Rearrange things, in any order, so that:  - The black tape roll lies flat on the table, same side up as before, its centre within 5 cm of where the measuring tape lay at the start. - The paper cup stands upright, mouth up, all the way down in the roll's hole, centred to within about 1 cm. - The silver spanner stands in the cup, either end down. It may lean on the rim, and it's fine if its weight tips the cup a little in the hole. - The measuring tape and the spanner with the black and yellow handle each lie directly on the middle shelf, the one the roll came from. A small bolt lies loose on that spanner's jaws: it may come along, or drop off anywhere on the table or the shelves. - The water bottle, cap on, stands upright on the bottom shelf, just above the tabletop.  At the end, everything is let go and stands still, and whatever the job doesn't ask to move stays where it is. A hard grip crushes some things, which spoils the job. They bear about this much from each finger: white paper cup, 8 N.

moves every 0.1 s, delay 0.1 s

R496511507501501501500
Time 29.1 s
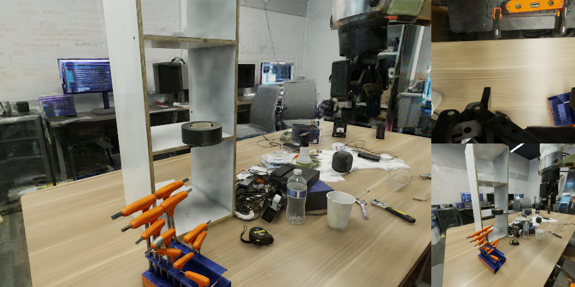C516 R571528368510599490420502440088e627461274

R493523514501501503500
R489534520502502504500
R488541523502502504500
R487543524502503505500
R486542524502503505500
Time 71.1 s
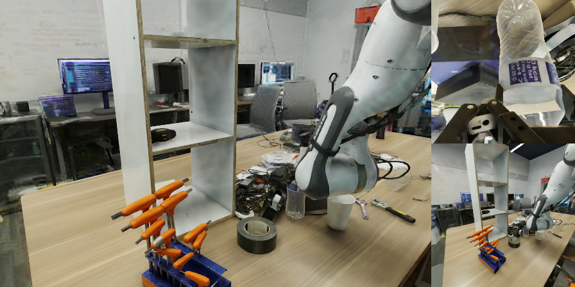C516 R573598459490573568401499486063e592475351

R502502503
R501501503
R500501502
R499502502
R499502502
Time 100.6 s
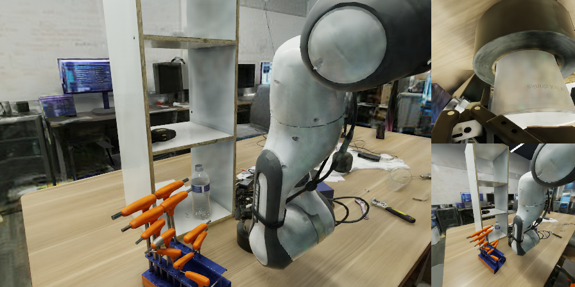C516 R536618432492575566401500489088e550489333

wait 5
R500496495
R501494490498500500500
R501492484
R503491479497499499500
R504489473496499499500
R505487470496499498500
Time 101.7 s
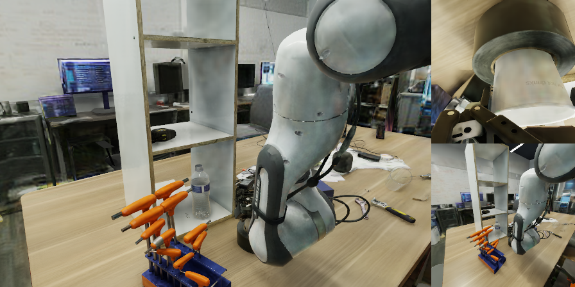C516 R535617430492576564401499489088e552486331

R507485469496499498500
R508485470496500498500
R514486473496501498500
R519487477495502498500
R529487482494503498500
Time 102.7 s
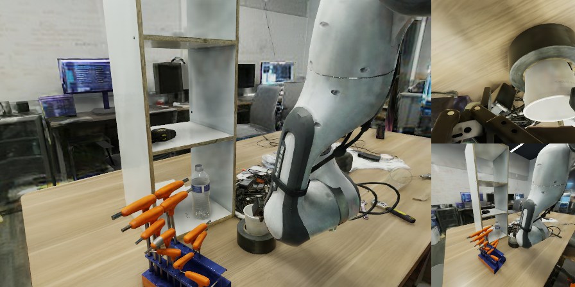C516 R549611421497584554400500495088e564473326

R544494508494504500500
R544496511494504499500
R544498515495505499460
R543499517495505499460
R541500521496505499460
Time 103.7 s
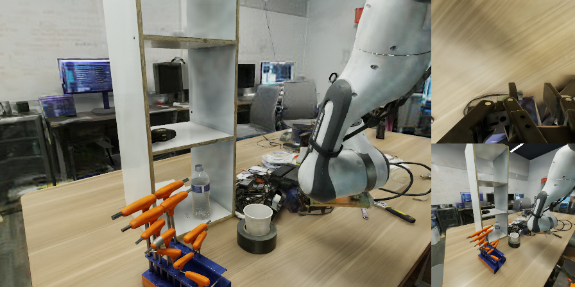C516 R583610434507591541401502511037e581469337

R536507528496505499500
R536509528496505499500
R537511528497504499500
R538513528497504499500
R538515528497504499500
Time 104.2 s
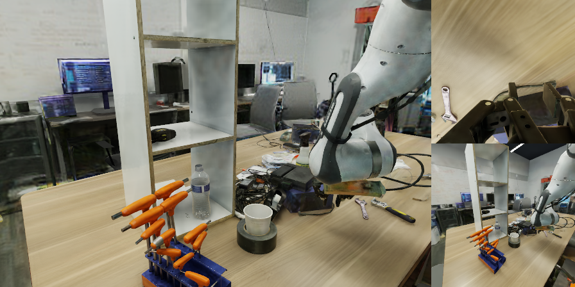C516 R599610442510593536402503519037e588470343

R538516528496504499500
R537516529496504500500
R536516529497504500500
R536517529497504500500
R536518529497504500500
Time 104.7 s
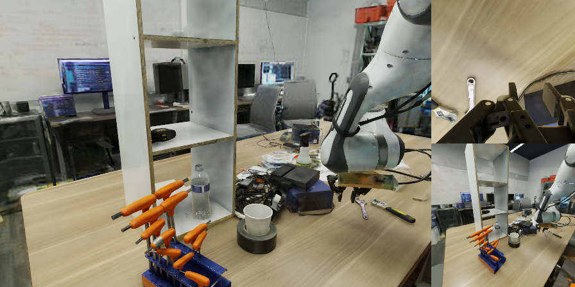C516 R615611451512594531403504525037e595473350

R535520529497504501500
R535521530497504501500e518525529
R535523530497504502500
R534524529496504502500
R522522523497503501500
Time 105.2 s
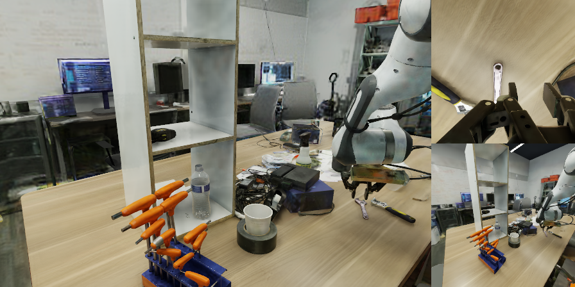C516 R631613459513595527405504531037e602478357

R518524522498502501500
R512525520498502501500
R511526519
R509524516
R506525514499501502500
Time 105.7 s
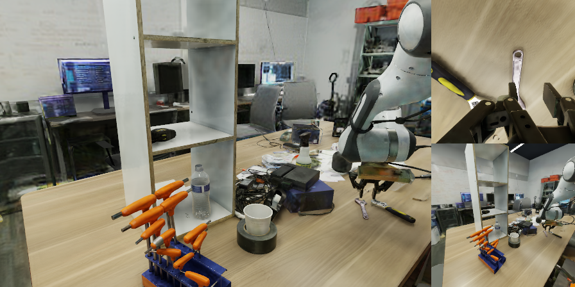C516 R641616465514596524406505535037e606483362

R502525512
R500525511
R498525510
R498524509499500502500
R497524508
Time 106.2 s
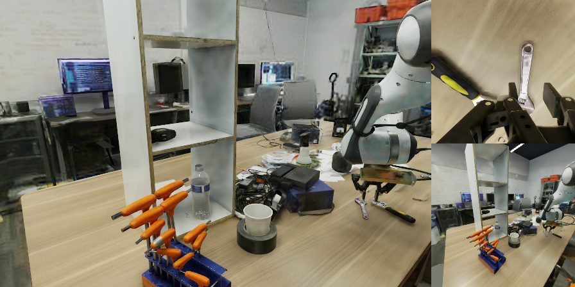C516 R644619468514596524407505535037e609487365

R497523508
R496522508
R494520506
R493518505
R492516504
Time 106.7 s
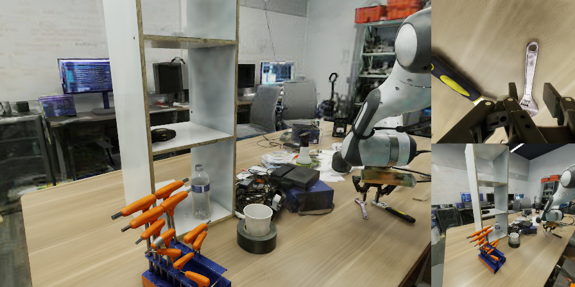C516 R646621469514596523407505535037e609489367

R491516504
R491515504
R493514503
R496510503
R500505502
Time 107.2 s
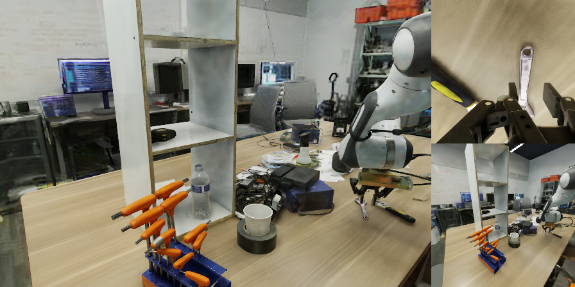C516 R644625469512597523406504535037e609491368

R501501502
R501498501
R501497500
R500498499
R499498499
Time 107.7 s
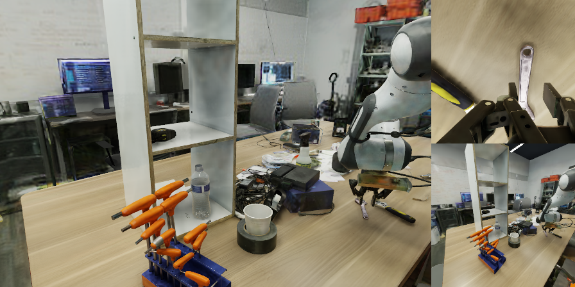C516 R644626470512597523407504535037e609492369

R499498498
R499498498
R499498498
R499498498
R499498498
R499498498
R499498498
R500499498
R500499498
R500500498
R500500498
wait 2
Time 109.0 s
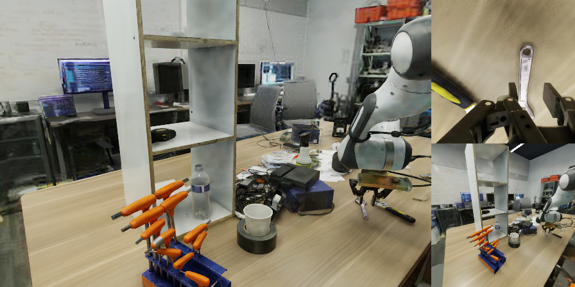C516 R644626470512597523407504535037e609492369

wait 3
R500503501
R500506502
R501507503
R502510504499501499500
R503512505
R503514505
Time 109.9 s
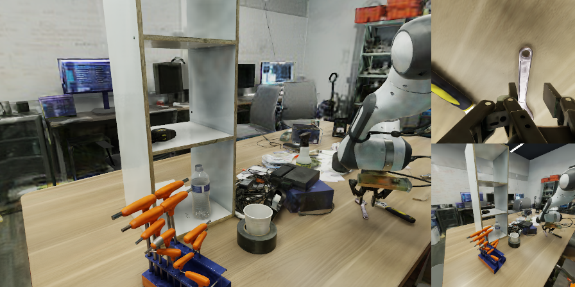C516 R644626470512597523406503535037e609492369

R503515506
R504516508
R504515510
R504516511
R504516512
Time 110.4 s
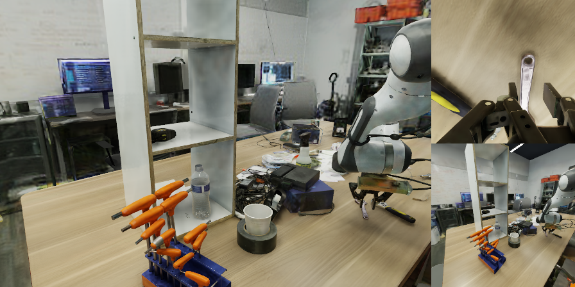C516 R644629468512597522406504535037e609493370

R504516512
R504516512
R504516512
R504515512
R504515512
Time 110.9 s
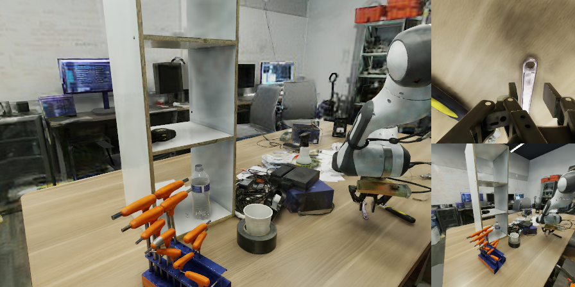C516 R644632469513597521406505535037e609495371

R504514512
R504514512
R504514512
R503515512
R503515511
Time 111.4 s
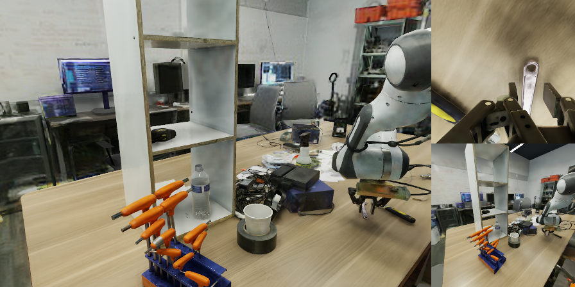C516 R644634469513597521406505535037e609497372

R503515511
R504515511
R504515511
R504515511
R504515511
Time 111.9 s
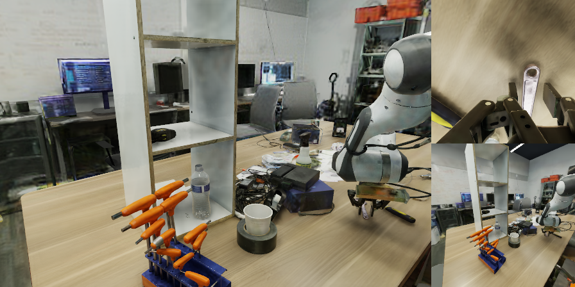C516 R644636469513597521406505535037e609499373

R500500500500500500500
hold
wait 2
R500500500500500500463
R500500500500500500463
R500500500500500500466
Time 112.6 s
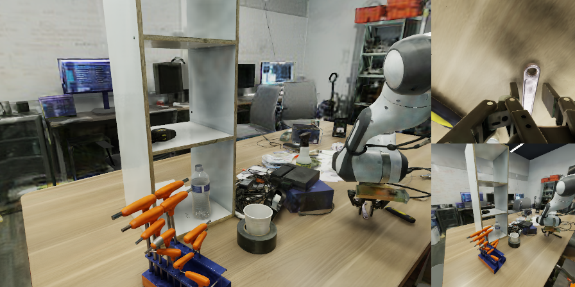C516 R644636469513597522406505535024e609499373

R500501500500500500476
R500501500500500500484
R500501500500500500484
R500501500500500500484
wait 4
R500496500
R500492500
R500484500
R500476500
R500477500
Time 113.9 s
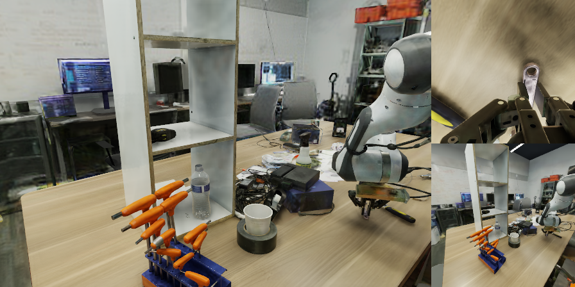C516 R644635470513597522406505535016e609498372

R500482499
R501488497
R501493497
R501495497
R501495498
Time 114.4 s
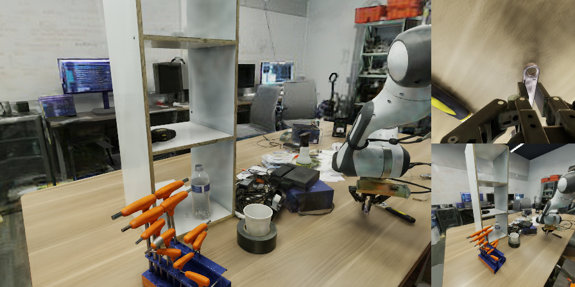C516 R644631470513596523406504535016e610495371

R501495499
R502495499
R502497500
hold
hold
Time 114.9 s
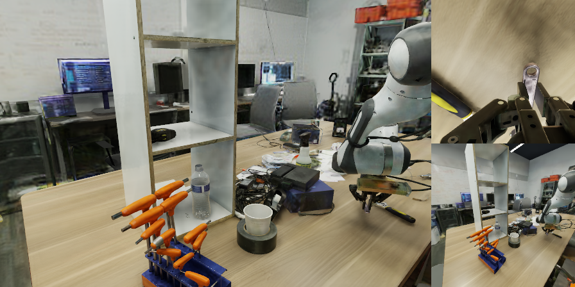C516 R644630469513597522406505534016e609494370

hold
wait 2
R496491499499501501490
R491482497497502502490
R478468493494505504490
R466456489492507507490
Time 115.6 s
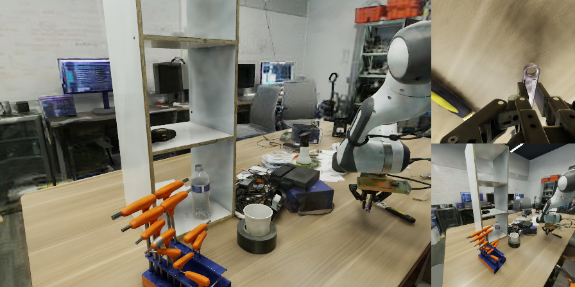C516 R643628468513597519406505535016e608493369

R457451486491508509490
R452450484490509510490
R453453482489509510490
R453457481489510510490
R454460482489509510490
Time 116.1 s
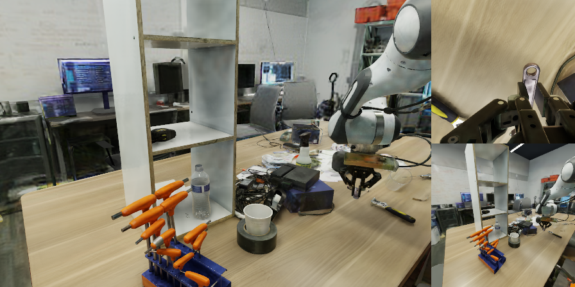C516 R627612463503600505409501542016e604483362

R454462485490509510490
R453463487490509511490
R450464489491509512490
R450468491491509512490
R451470493491509512490
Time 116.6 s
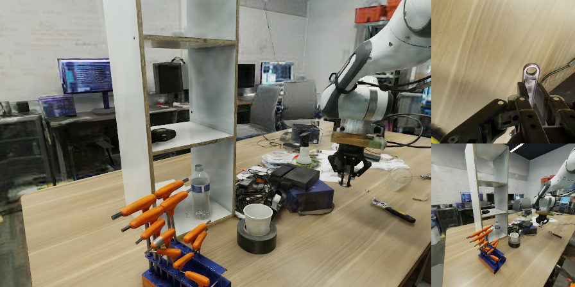C516 R610597453491599489414498551016e603476355

R461478497493507509490
R461480498493507509490
R458481496493507509490
R464485499495506508490
R461483498494505509490
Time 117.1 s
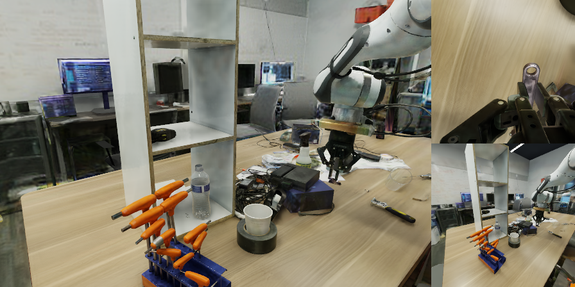C516 R598590449482596480418496557016e602475353

R457481496492506510490
R464484499494505508490
R462482499493506508490
R458481498492506509490
R464483500494505508490
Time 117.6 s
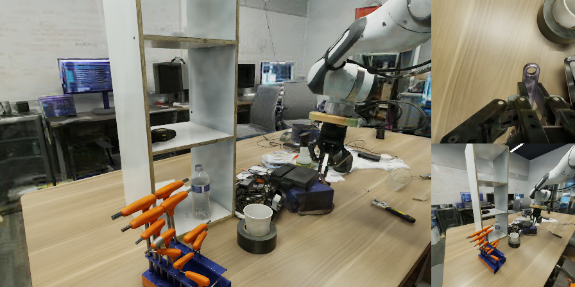C516 R587585444474592471420496560016e601474353

R461482500493505509490
R458481498492506509490
R464484500493505508490
R461483500492505509490
R458482499491506510490
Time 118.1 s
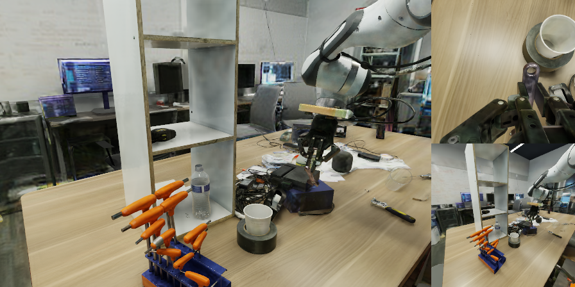C516 R575579439465586463423496564016e601474353

R464485502493506508490
R462485502492506509490
R458484500491506509490
R464486502492505508490
R461486502491505509490
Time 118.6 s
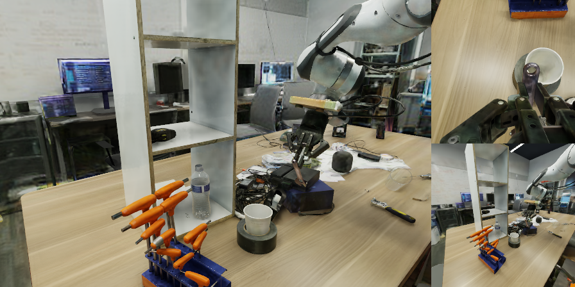C516 R562573433456578455426497567016e600475353

R458486501490505510490
R465489504492505509490
R461490503491505509490
R457490502490506510490
R465492504492506509490
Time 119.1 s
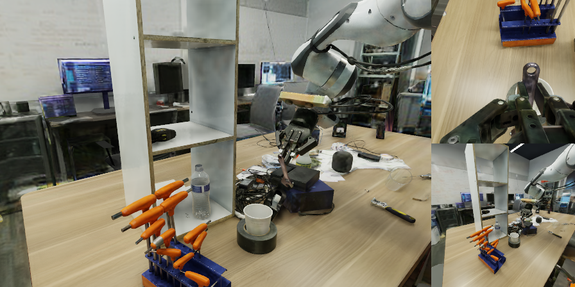C516 R551569430449570450428498570016e599476354

R462496503491506510490
R461499502490506510490
R467500504491505509490
R470507504492504507490
R474511506493504506490
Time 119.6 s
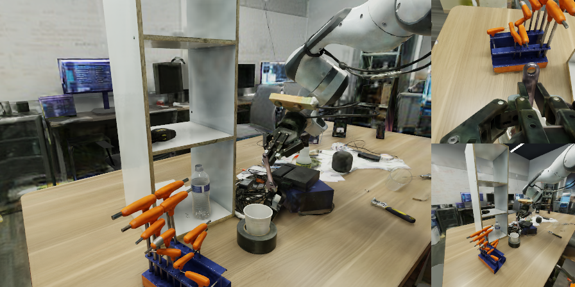C516 R540568426442560445431499572016e597478356

R476512507494504506490
R478512508494504506490
R482508510496504505490
R485507511497504504490
R488506512498504504490
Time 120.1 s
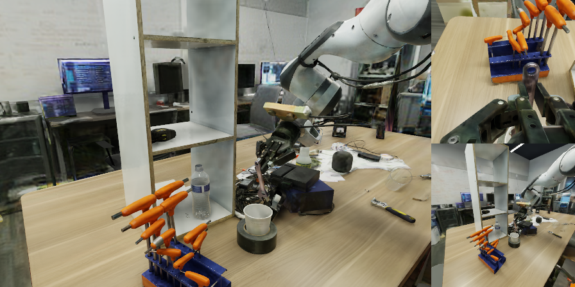C516 R534573423439554442431501573016e596481359

R488506513499504503490
R488507513499504503490
R488509513499504503490
R487510513499504503490
R488508513500504503490
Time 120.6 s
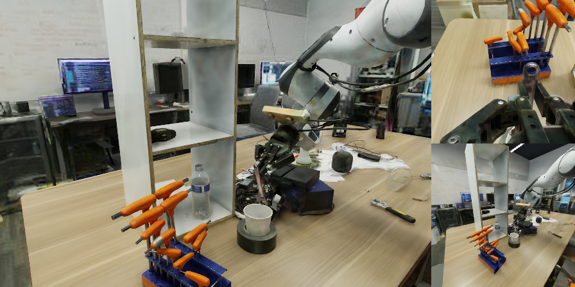C516 R534575422439552441432502573016e596482360

R489506514500504503490
R489503515501504503490
R490502516501504503490
R490502516501504503490
R490502516501504503490
